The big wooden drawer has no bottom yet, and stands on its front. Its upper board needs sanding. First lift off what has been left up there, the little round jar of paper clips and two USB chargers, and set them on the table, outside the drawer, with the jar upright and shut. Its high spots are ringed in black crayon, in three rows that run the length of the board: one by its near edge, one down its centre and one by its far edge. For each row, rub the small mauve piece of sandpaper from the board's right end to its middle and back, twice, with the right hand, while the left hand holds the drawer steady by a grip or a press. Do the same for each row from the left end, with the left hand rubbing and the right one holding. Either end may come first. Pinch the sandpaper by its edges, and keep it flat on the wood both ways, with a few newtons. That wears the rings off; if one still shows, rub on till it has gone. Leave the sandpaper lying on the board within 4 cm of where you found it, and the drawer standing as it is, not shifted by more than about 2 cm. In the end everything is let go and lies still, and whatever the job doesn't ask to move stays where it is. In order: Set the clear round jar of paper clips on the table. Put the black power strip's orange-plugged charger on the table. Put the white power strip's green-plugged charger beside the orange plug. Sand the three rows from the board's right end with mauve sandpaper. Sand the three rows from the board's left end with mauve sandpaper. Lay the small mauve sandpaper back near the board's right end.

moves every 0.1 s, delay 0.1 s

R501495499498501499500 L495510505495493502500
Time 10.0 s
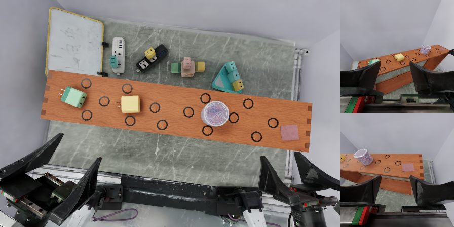C586 R569616231490510599599514508092 L455596239549483586586496450092

R502491499497503498500 L489519511489486503500
R480487508495494494500 L491525514484482505500
R460484517496486490500 L491525516482479507500
R438490525493478487500 L495522515481477509500
R429497530491474485500 L495520512481476510500
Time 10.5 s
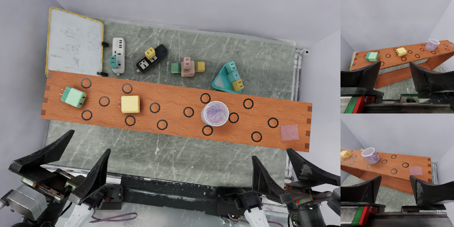C586 R557613235475518595597509524092 L458606243540504592592494461092

R432498530491476485500 L496522510479475512500
R437495527493478487500 L497525509476473512500
R453488519498483492500 L500522509476473512500
R466481512502488497500 L503520508477475511500
R485477503505494500500 L505512510481478508500
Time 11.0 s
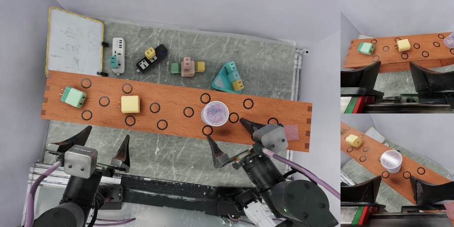C586 R533617250456538581588501548092 L467616249516537592598504482092

R493479499505496501500 L505505510485481505500
R498485497504498501500 L509487512495486498500
R499488497503498500500 L514477515502490493500
R500489498503499500500 L507480509504493493500
R500489498503499500500 L500483504505495495500
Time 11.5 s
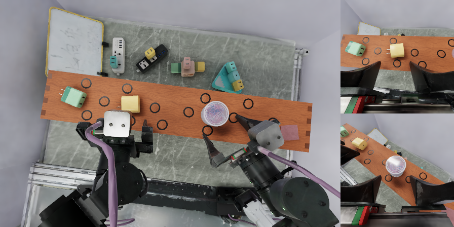C586 R531614250454536581587500550092 L476616256503548588600504494092

R499490499503499501500 L494488499504496497500
R499494499 L493488498504496498500
R499497499 L493489498503496498500
R500497499 L493489498503496498500
R500497500 L494489498503497498500
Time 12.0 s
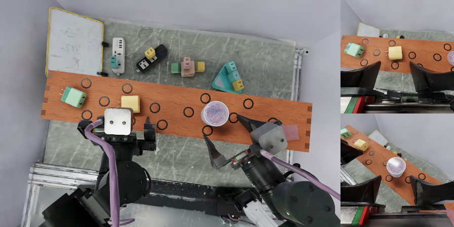C586 R531612250453534581586499550092 L475615256502547588600503496092

R500497500 L495491499503498498500
R500498500 L497495499
L498496499
L499497499
L499498499
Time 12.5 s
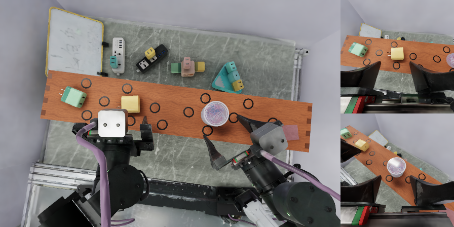C586 R531612250453534581586499550092 L474613256501545589600502498092

hold
hold
L502501501
L503502502
L503502502
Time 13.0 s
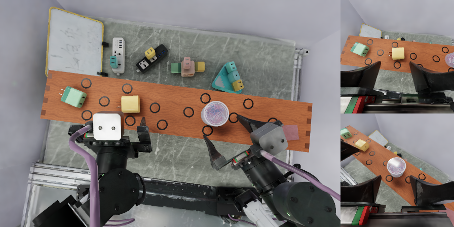C586 R531612250453534581586499550092 L474612256501544590600501498092

L503503502
L503502502
L502503502
L502503501
L502503501
L502504501
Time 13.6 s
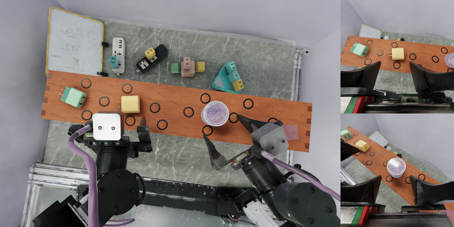C586 R531611250453533582586499550092 L474612256501544590600501498092

L501504501
L501503501
L501503501
L501502500
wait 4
R498511504495500497500 L501508505495501501500
R496521508490500493500 L501516510491501502500
R491523516488500492500 L501516519490500501500
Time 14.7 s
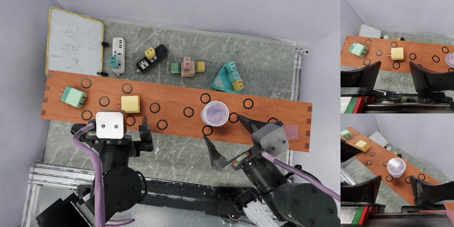C586 R531612250453535581586499550092 L476615257502547589600502497092

R488523523488500492500 L498512524491498499500
R490516520493500495500 L497501519497498497500
R493508514498500498500 L497494513501499496500
R498505507499500499486 L495494504502499497486
R499506505499500499486 L494497503501499499486
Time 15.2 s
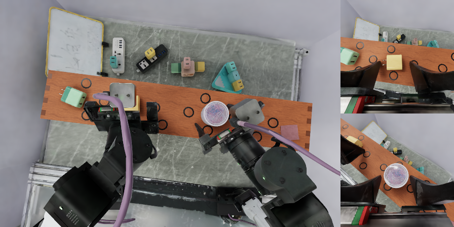C586 R527617257455544578586500550088 L477620265499553585600502499088

R499506505499500499460 L493498502501499499460
R499506505499500499463 L493497501500499499460
R500507504499500499472 L494497500500500499460
R500507504499501499485 L493496499500499500471
R500507504499501499485 L493496498500499500471
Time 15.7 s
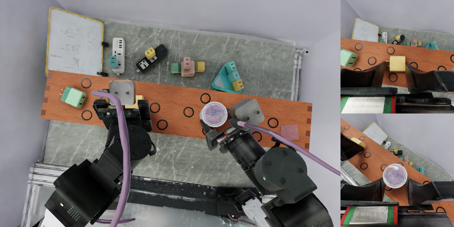C586 R526617257454543578586500551057 L477620266500553585600501500058

R500507504499501498485 L492496498500499500471
R503506500496501497490 L488498493497499503490
R505504496493501495490 L485499488494500506490
R503492500496501497490 L487492488494500506490
R501481503499501499490 L493486492496501504490
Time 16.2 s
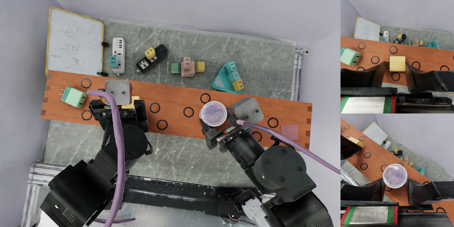C586 R526617258454546576586500551057 L474619264498555584600504501058

R501481502 L502483500500501500490
R502483499 L506484505503501498490
R503489497 L505489504503500498490
R503493497 L503493502
R503492497 L501496500
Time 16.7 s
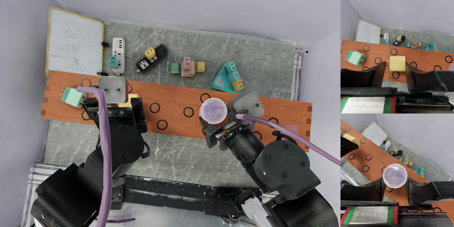C586 R525615258455546576586500551057 L475614266499553585600501500058

R503492498 L501497500
R503492499 L501497500
R502494499 L501497500
R501497500 L501497500
L501497500
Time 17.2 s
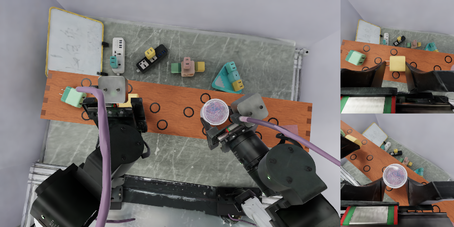C586 R526612258455545577586500551057 L475613266499553585600501500058

L501498500
hold
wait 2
R498503490499497499490 L504496499502504499490
R495504479499494499490 L507491499505509497490
R491503459499488499490 L504492485504517498490
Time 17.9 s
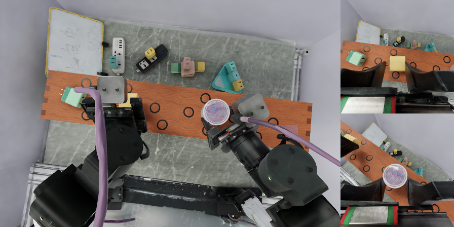C586 R526613257455545577586500551057 L475614266500553585600502499058

R486502440500483500490 L501489471504525497490
R482498428503479502490 L491484449504533496490
R480495425505477504490 L484483435504539495490
R481504442507481506490 L481487435504539495490
R480514461508487507490 L483492441505538495490
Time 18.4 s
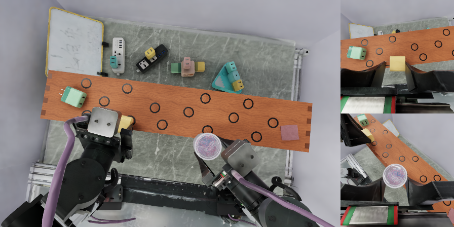C586 R519612233437541566572500569057 L467614247527554580594502467058

R483530482507492507490 L491502461507528495490
R484536494507496507490 L496513478507520496490
R488541503506498507490 L505526494507512496490
R489542504507499507490 L508532505508506495490
R490544505507499508490 L511540509508504494490
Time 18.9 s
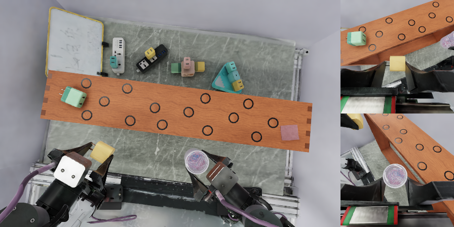C586 R516631228432539562568499574057 L459622236542552575587502451058

R490545504508499509490 L511542510508503494490
R491548505508499509490 L511544510509503494490
R490549505508499510490 L510546511509503494490
R490550505508499510490 L511551512509503494490
R490550505508499510490 L511552513509503493490
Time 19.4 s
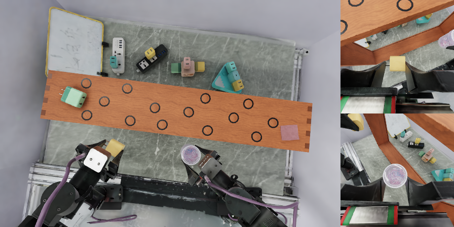C586 R515657228431536563567499574057 L459648236542552575587502450058

R491547504508499510490 L512554514510503493490
R491544504508499510490 L512555515511503492490
R491540503507499509490 L512557513510503493490
R492539503506499508490 L511560512510503493490
R494537501505499506490 L510554510508503494490
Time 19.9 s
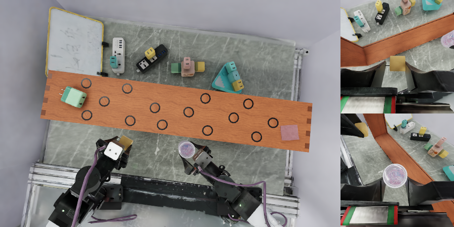C586 R515682229431534564567499574057 L460679237542552575587502451058

R496534500504499506490 L509549508507503495490
R498531498503499504490 L508538506505503495490
R500530496502499502490 L506536504504503496490
R501525495501499501490 L505529501502503497490
R502523494500499500490 L504524499502502497490
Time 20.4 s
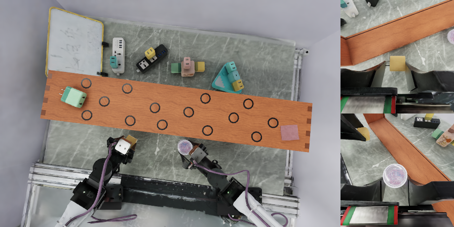C586 R515700228432538562567499574057 L459702236540556573587502451058

R503518494500499500490 L504516499502503497490
R504516494500499500490 L504513499502503497490
R504513493 L504510499502503497490
R504512493500499500490 L504509498502502497490
R506514492498499499490 L502510496500502498490
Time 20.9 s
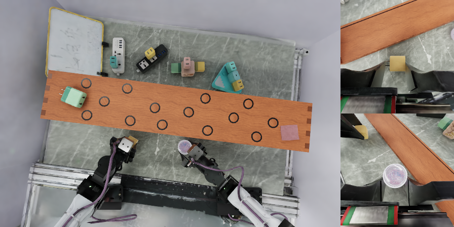C586 R516707227433542561567499574057 L459708235540558571587502450058

R507516491497499498490 L501513493499502499490
R507513491498499498522 L501510494499502499517
R506510491498499499522 L502507495500502498517
R505505492499499500519 L503503497501503497516
R505506492 L504502497501503497500
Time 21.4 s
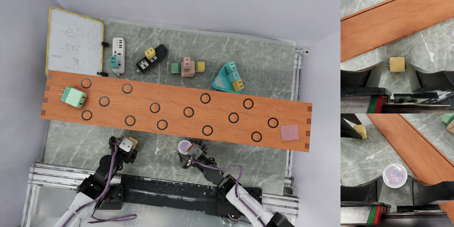C586 R516709227434544561567499574078 L458711234539559570587502450074

R506506492 L503503496500502498500
R506507492 L502504495500502498500
R505507492 L502503496
R502504495 L502502497
R500501497 L502499500
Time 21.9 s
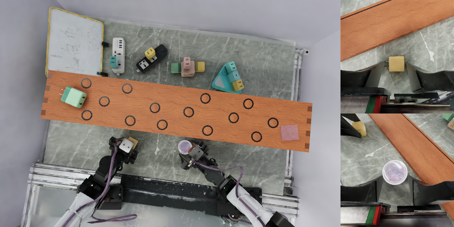C586 R518711225434545560567499574078 L458712233541559569586501449074

R499500498 L501498501
R499501498
hold
hold
hold
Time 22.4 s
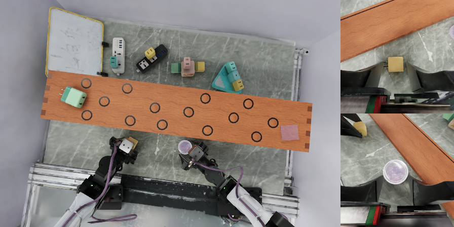C586 R518711225433544560567499575078 L459712233542558570586500449074

hold
R510511492495500493500 L493507487492500505500
R519521485489500487500 L486515474484500509500
R521514482488500485500 L484504470482500510500
R520504484489500486500 L485489473483500510500
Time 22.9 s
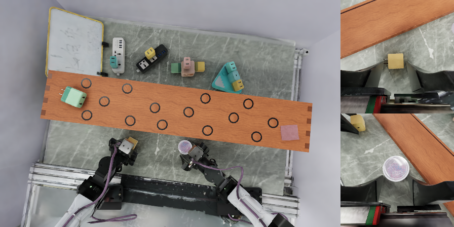C586 R520713223435550558566500575078 L456713229539564566586500448074

R516491487490501488500 L490466481487500507519
R511480492492501490500 L493450487491500505519
R507467495494501493513 L495436490494500503513
R507460496496501494513 L495427491495500502500
R508453496496501495510 L496421493497500502500
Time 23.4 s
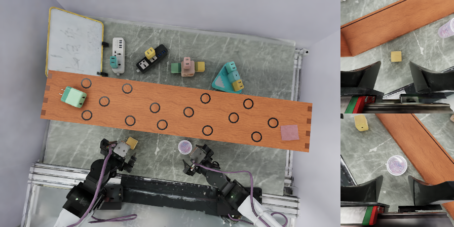C586 R521701221438555555566500575091 L456690229539565565586500448092

R508447496497501495500 L497418494498500501500
R507436497498501496500 L497421494498500501500
R507427498499501497500 L497427494497500502500
R506420498500501498500 L497432493496500502500
R506417499500501499500 L497435493496500502500
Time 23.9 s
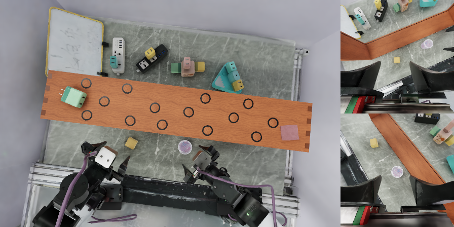C586 R520673222436551557566500575091 L457654231542559569586500449092

R507419498500501499500 L497437492496500502500
R507423498500501499500 L498440491496501502500
R507431497499500498500 L500443492497503501500
R508435496499500498500 L501445493497505501500
R511438497499500498500 L495447506500505499500
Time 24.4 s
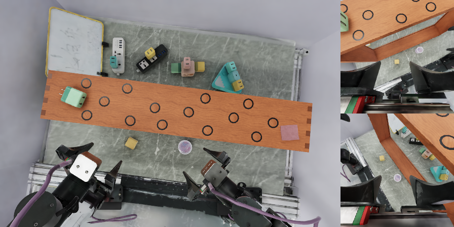C586 R518638224433545559566500575091 L458626232544556571585500447092

R514439498499501498500 L489448519503505498500
R531444507501509500500 L472464536504501498500
R547449516502517501500 L465476546505500499500
R565465523504524501500 L458492548502498500500
R573476527504526502500 L457496548502497500500
